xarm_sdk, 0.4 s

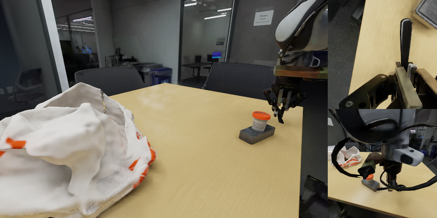R 415 -179 54, -2 2 -100, 79 62 0, 15. Camera 104 450 281, 84 -41 -36, -43 -90 1
arm.set_servo_cartesian([415.4, -178.6, 53.6, -179.8, -1.4, 128.0])
arm.set_gripper_position(143)

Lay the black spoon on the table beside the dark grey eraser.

arm.set_servo_cartesian([382.3, -186.6, 27.0, -180.1, -0.4, 128.9])
arm.set_gripper_position(0)
